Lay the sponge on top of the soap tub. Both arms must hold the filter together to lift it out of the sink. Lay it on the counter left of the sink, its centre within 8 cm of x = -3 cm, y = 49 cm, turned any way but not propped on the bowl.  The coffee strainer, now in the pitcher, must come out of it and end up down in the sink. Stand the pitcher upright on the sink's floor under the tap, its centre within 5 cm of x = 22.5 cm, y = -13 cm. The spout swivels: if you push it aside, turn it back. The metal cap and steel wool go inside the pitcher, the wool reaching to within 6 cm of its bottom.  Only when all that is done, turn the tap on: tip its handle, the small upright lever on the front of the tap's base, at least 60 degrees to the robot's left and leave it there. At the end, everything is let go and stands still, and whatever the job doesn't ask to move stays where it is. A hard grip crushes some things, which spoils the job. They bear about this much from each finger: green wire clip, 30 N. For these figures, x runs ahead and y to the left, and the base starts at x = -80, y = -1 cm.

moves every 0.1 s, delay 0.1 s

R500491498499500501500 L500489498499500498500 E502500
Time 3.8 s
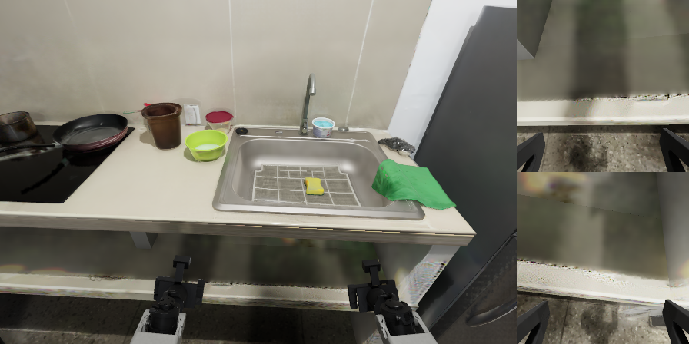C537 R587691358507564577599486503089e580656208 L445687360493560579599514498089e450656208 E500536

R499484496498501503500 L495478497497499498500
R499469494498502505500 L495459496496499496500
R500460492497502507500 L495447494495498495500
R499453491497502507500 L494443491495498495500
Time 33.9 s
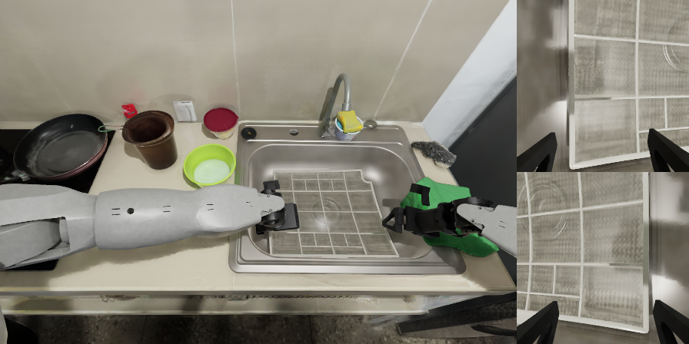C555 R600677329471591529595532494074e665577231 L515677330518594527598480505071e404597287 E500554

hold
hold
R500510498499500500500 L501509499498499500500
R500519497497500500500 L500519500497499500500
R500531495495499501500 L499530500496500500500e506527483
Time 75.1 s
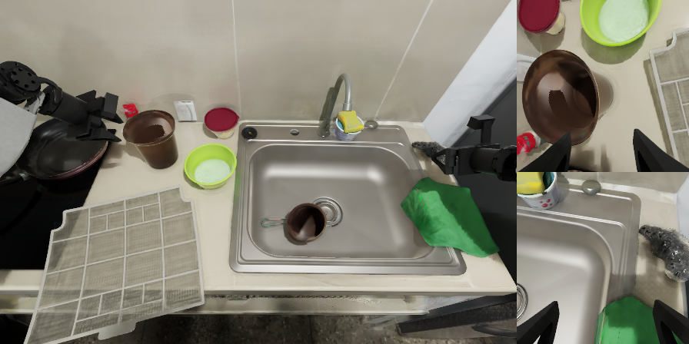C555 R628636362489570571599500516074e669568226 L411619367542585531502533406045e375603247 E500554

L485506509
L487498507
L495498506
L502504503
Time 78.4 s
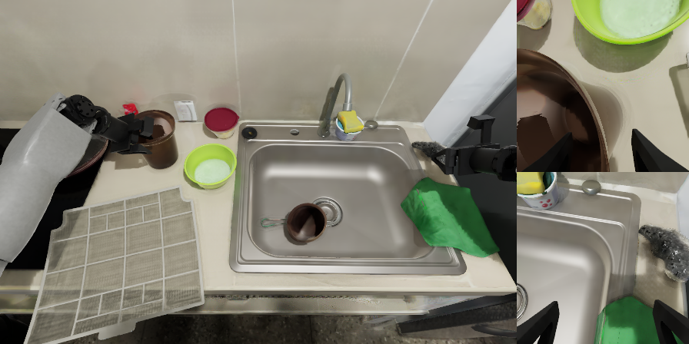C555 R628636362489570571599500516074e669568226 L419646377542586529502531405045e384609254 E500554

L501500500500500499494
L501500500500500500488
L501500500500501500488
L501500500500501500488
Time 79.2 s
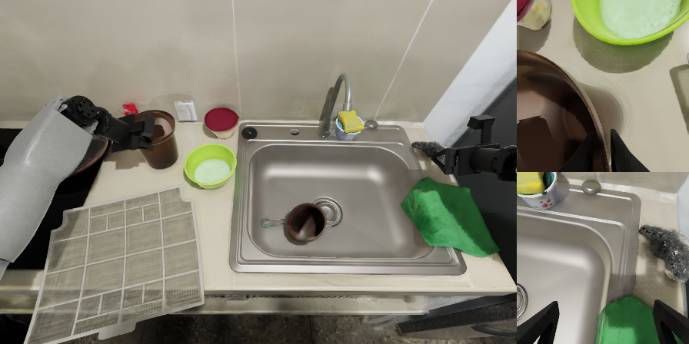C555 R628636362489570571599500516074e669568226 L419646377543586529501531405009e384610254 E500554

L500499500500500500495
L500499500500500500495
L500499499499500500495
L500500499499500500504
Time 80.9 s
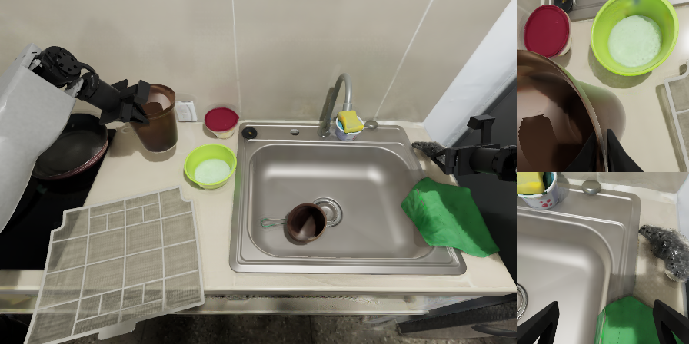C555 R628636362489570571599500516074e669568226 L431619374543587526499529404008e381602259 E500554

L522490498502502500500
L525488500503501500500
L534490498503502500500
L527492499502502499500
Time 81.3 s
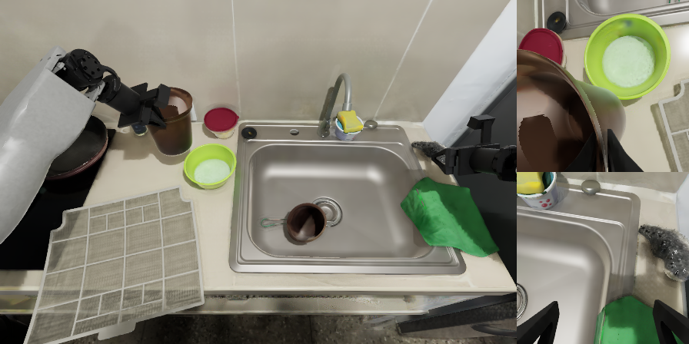C555 R628636362489570571599500516074e669568226 L441618372543587525497529404008e383603261 E500554

L529494498502502499500e503497507
L531494498502502500500e503496507
L534488497503502500500
L522487500503501500500
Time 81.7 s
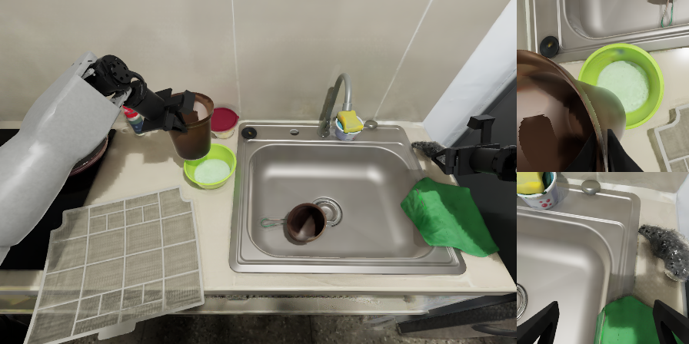C555 R628636362489570571599500516074e669568226 L454619369544587522493528404008e385604263 E500554

L525490501503502499500
L531493499
L539493496502502500500
L528491498502502499500
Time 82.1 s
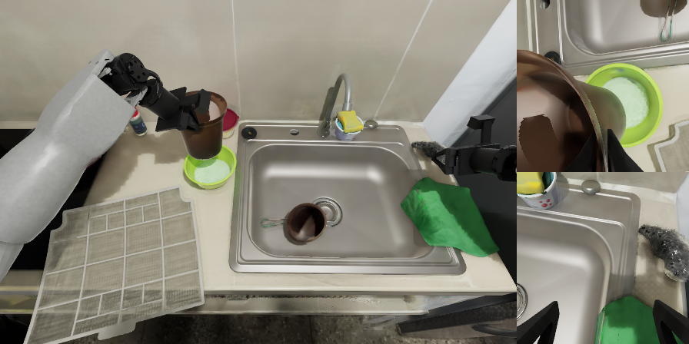C555 R628636362489570571599500516074e669568226 L464618367545587522492528405008e388605266 E500554

L527491499502502499500e506497510
L530493499502502500500e507497511
L534489498503502500500
L523489500503501499500
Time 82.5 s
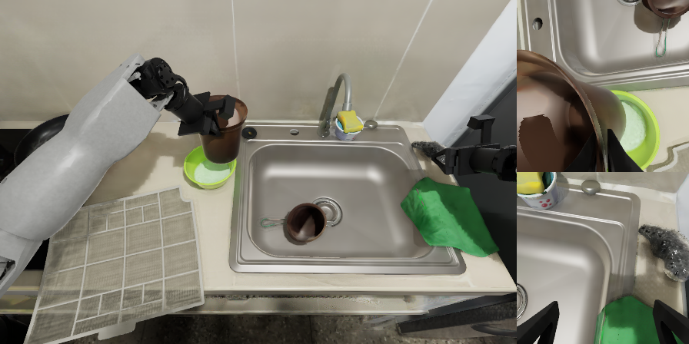C555 R628636362489570571599500516074e669568226 L476619365545587520488528405008e393606270 E500554

L528492500503502499500
L531497499
L537496499502502499500
L527494499502502499500
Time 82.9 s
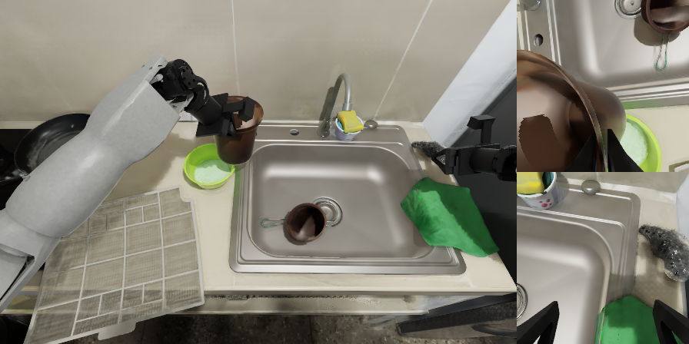C555 R628636362489570571599500516074e669568226 L487620364545587519487528405008e398608273 E500554

L528496500
L530500501
L535502501502501499500
L525499501
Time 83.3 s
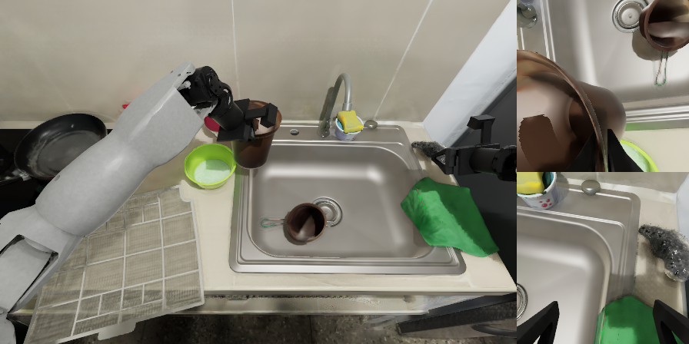C555 R627636362489570571599500516074e669568226 L498623362545587519485528405008e404610276 E500554

L526501502
L528506504
L533509504
L523503503
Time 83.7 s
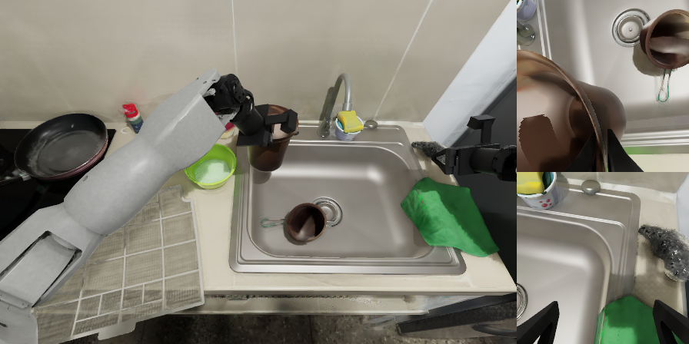C555 R628636362489570571599500516074e669568226 L509627363546587519485529405008e411613279 E500554

L524504502
L528507503
L532511504
L522506504
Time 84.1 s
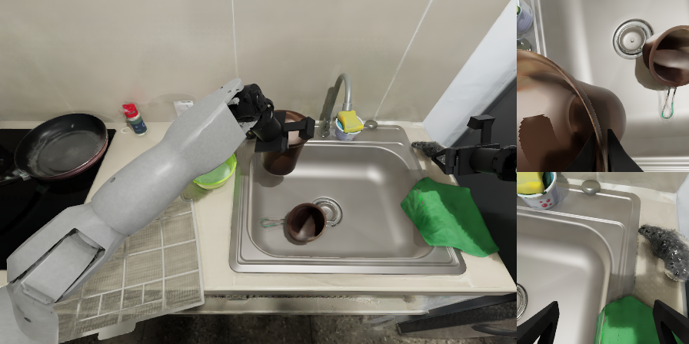C555 R628636362489570571599500516074e669568226 L519632363546587519485529405008e418616281 E500554

L524506502
L528509503
L532512505
L524507502
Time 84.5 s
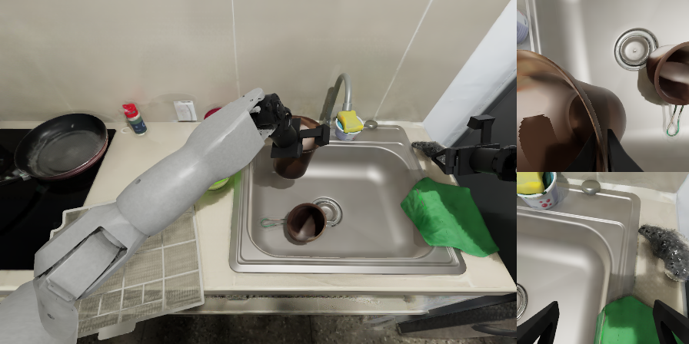C555 R628636362489570571599500516074e669568226 L529638363546587519485529406008e426619282 E500554

L524507500
L528509502
L532512505
L524506503
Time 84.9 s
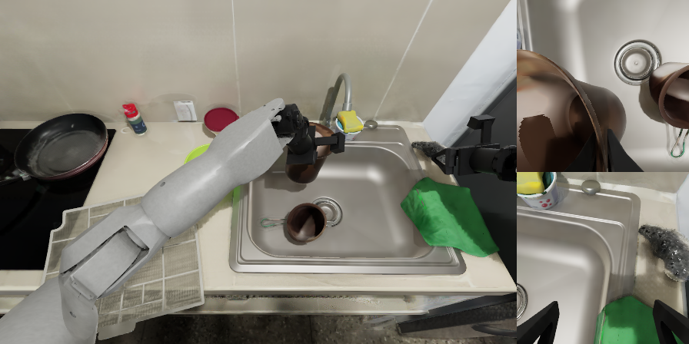C555 R628636362489570571599500516074e669568226 L539644363546587519485529405008e434621283 E500554

L525506500
L528510502
L531513505
L524507502e523506497
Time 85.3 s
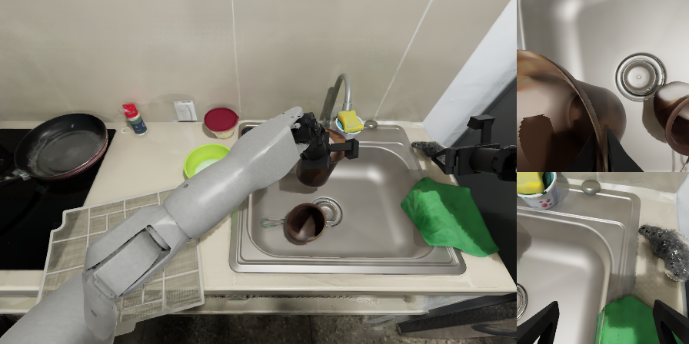C555 R628636362489570571599500516074e669568226 L549649363546587519485529405008e443623283 E500554

L525506500e524506496
L529510501
L534515502
L524507501
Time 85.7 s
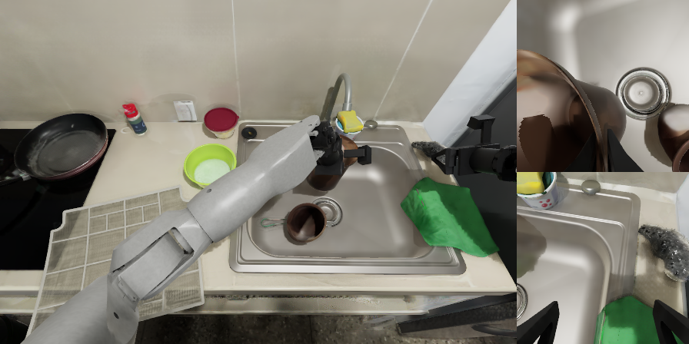C555 R628636362489570571599500516074e669568226 L559656363546587519486529405008e452625282 E500554

L521510497502501499500
L522517496503501498500
L521522497504499498500
L514515495
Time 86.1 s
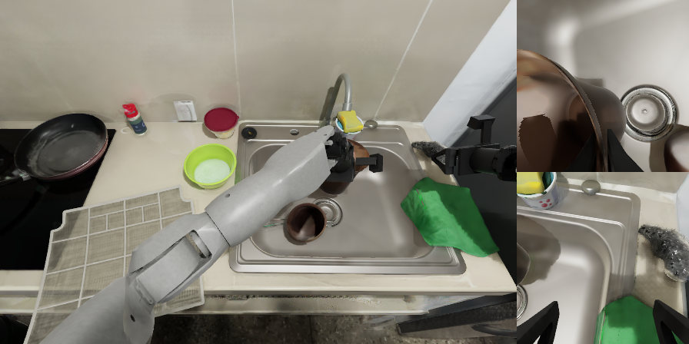C555 R628636362489570571599500516074e669568226 L567662361547586522486532406008e459627280 E500554

L511513495
L510511499
L508509502503500499500
L505509500
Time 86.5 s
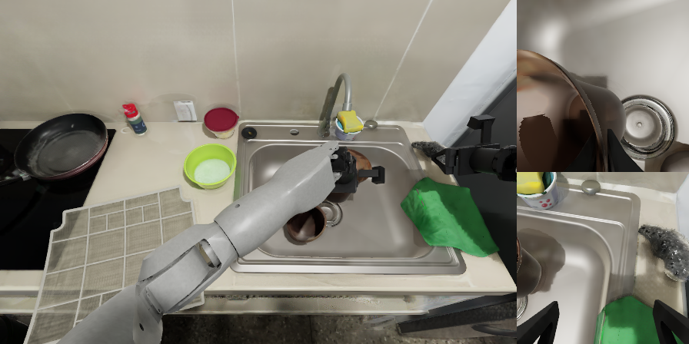C555 R628636362489570571599500516074e669568226 L571670358547586521485532406008e462629277 E500554

L503507501
L503506502
L502501503
L502500503
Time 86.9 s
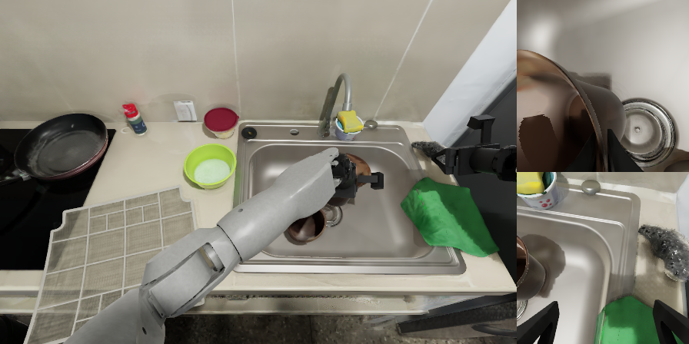C555 R628636362489570571599500516074e669568226 L572674358547586522485532406008e464630276 E500554

L501502503
L501503503
L501504503
L500504503
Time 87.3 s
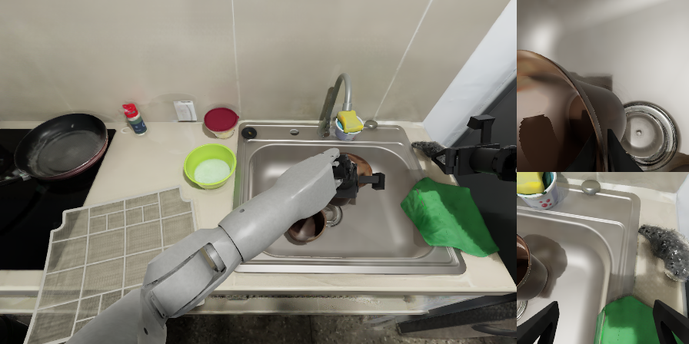C555 R628636362489570571599500516074e669568226 L573674358548585522484533407008e464630275 E500554

L498503504
L497502504
L497501504
L498500503
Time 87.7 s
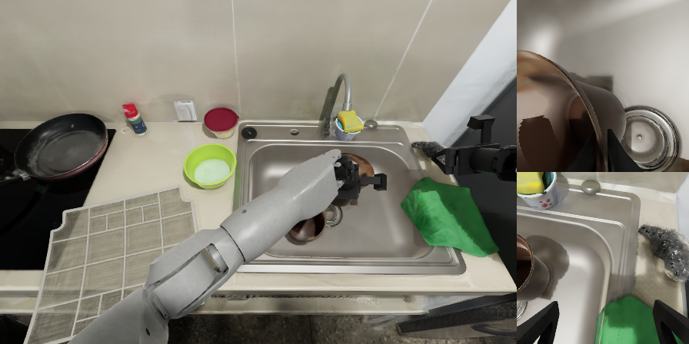C555 R628636362489570571599500516074e669568226 L574674357549585522484533407008e465630275 E500554

L499500503
L498500502
L498500502
L498500503
L498500503
L498500502
L498500502
L498500502
L498500502
L493490500501499500528
L488481497501499500528
L477466492500499499517
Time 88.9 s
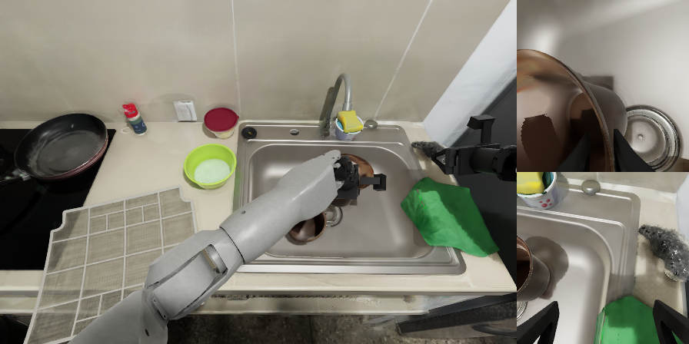C555 R628636362489570571599500516074e669568226 L572673357548584523485534407033e462631275 E500554

L472454490500499498500
L467458494499493493500
L463471498498488489500
L465486496496487487507
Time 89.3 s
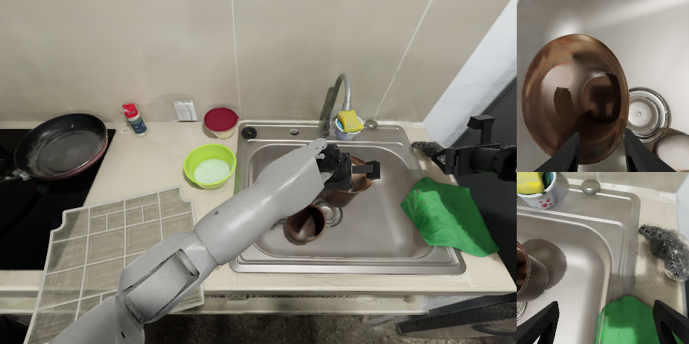C555 R628636362489570571599500516074e669568226 L560654358554579530498536407034e451633271 E500554

L468497492495488488507
L472496493495488487506
L473491495495488487500e499519461
L474488496496487487505e503518461
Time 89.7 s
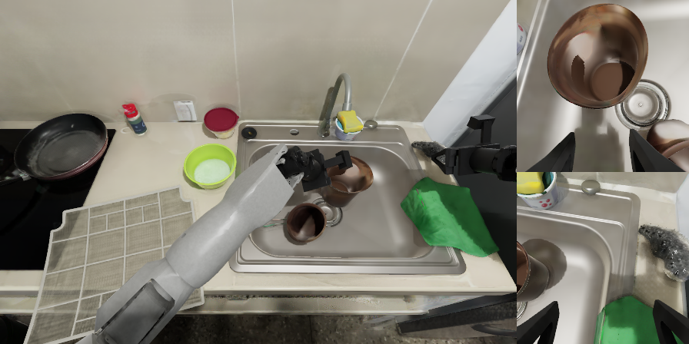C555 R628636362489570571599500516074e669568226 L544654359561571536522529407043e445640258 E500554

L477488495496487486500
L478490493496488485505
L477491494496488486500
L476489496496488486505
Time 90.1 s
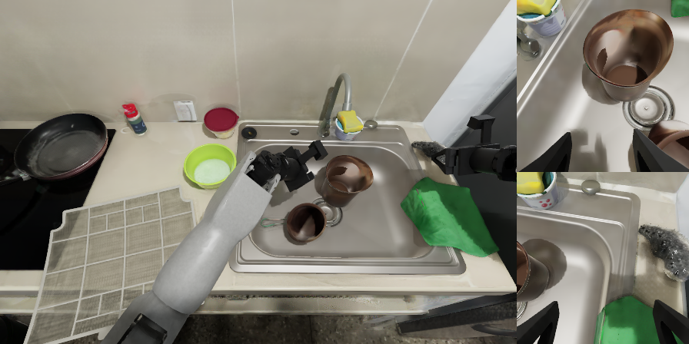C555 R628636362489570571599500516074e669568226 L532650360564561547545519413049e447646244 E500554

L480488496496490487500
L489490496498494491500
L492492495498495493500e517505482
L491491497498495493500e518504483
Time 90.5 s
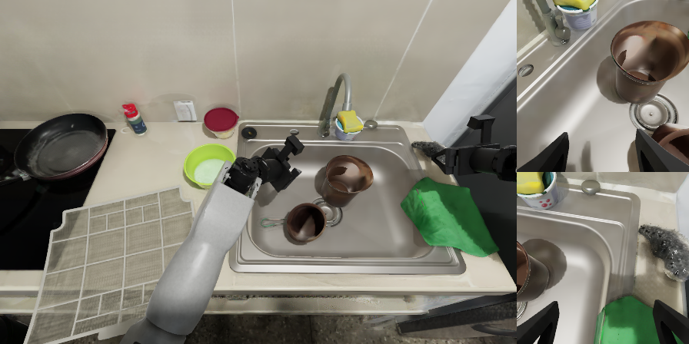C555 R628636362489570571599500516074e669568226 L524647361565554553558510419052e450649235 E500554

L494490497499495492500
L496492497499496494500
L496492497499497495500
L499493498499499497500
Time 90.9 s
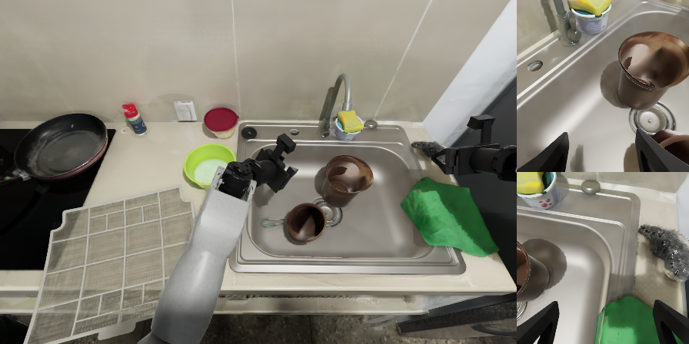C555 R628636362489570571599500516074e669568226 L521646360565550557564504423052e455650230 E500554

L497492499500499497500
L497492499500498496504
L496492498499498496500
L497492498499498496500
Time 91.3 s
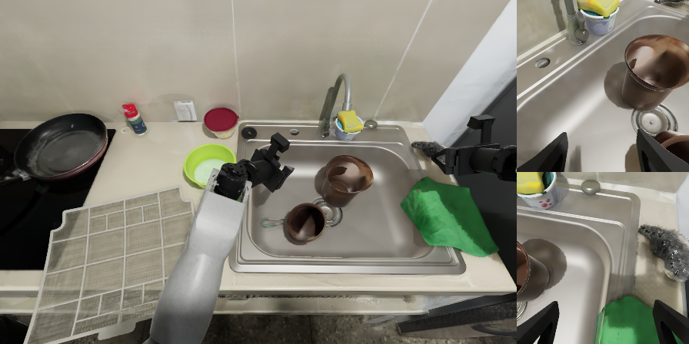C555 R628636362489570571599500516074e669568226 L518645361564548559567502426055e457651229 E500554

L499492499500499497500e510500496
L502493498e508499497
L505494497
L503494498
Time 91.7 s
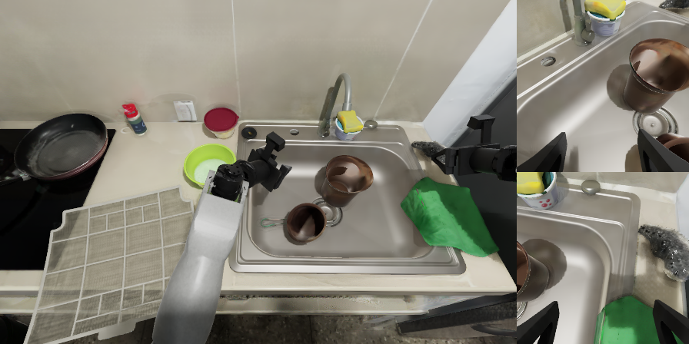C555 R628636362489570571599500516074e669568226 L517644361564547561569500427055e459651227 E500554

L502494498
L502495498
L501495499
L501497499
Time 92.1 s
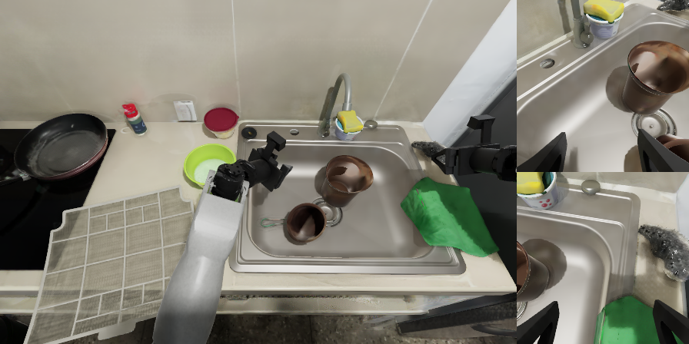C555 R628636362489570571599500516074e669568226 L517644361565547560568500427055e459651227 E500554

L501498500
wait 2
B506501500
B511500500
B515500501
B518500501
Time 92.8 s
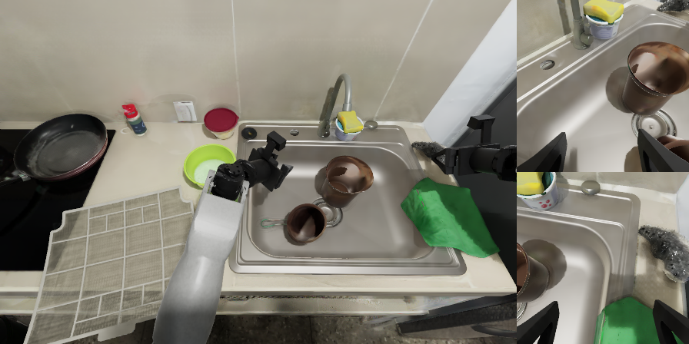C555 R627636363489570571599500516074e669568227 L517643362565547560568500427055e459651229 E500554

B519499501
B519499501
B519499501
B520498501
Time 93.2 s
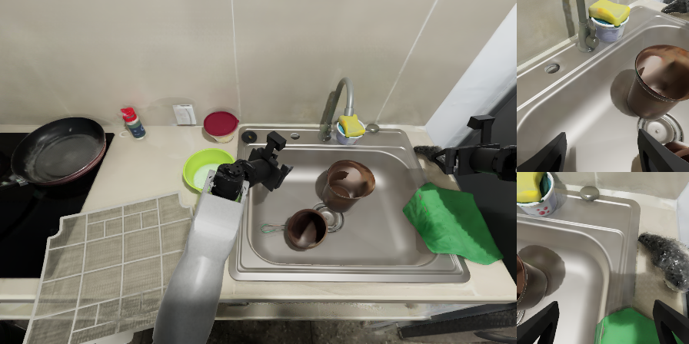C554 R629635362489570571599500516074e670567225 L519642361565546560568500427055e461650227 E500554

B520498501
B520498501
B520498501
B519498501
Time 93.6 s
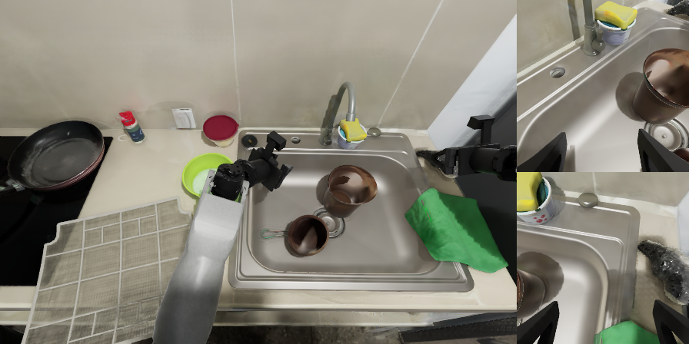C554 R628636363489570571599500515074e668568226 L517643362565546560568500426055e459651228 E500554

B519498501
B519498501
B519498501
B519498501
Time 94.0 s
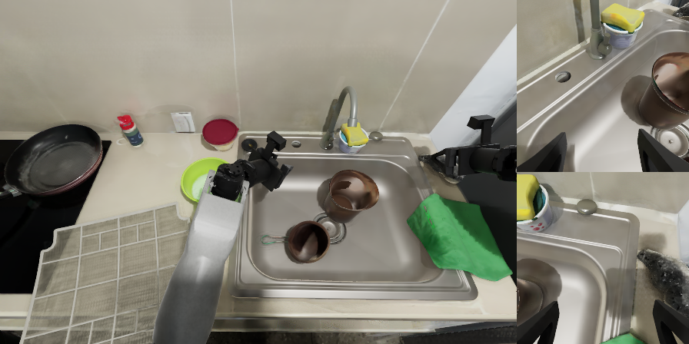C554 R628635363489570571599500515074e669568226 L517643362565546560568500427055e459651228 E500554

B520498501
B520498502
B520498502
B520498501
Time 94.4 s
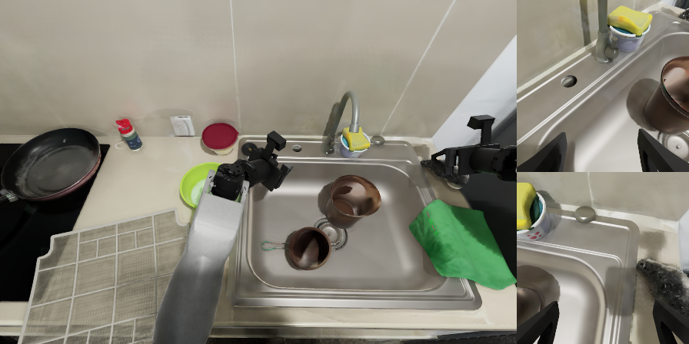C555 R630638364489570571599500516074e672570227 L520645363565546560568500427055e462653229 E500554

B519498501
B519498501
B519498501
B519498501
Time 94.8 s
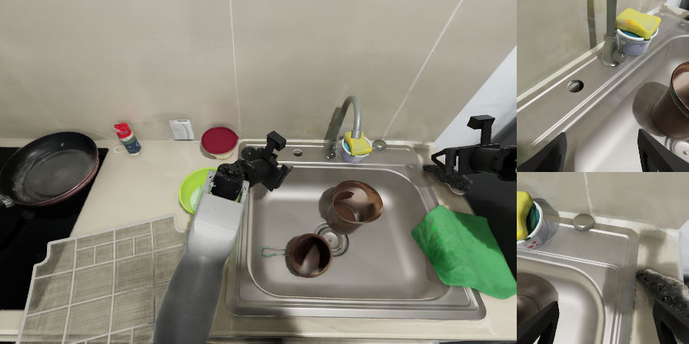C554 R632634363489570570599500516074e674566226 L522641361565546561568500427055e464649227 E500554

B519498501
B520498501
B515499501
B510499501
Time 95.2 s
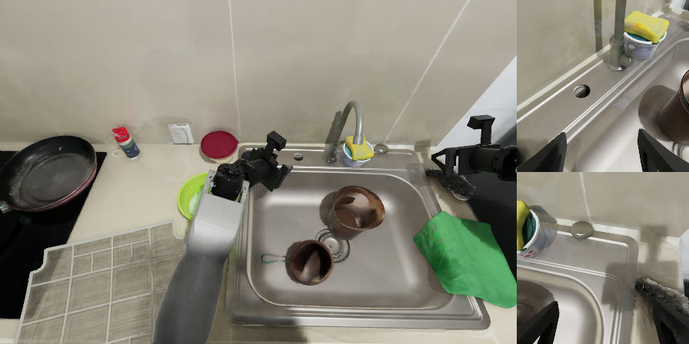C554 R632640363489570571599500515074e673572226 L522647362565546560568500426055e463655228 E500554

B505499501
hold
hold
hold
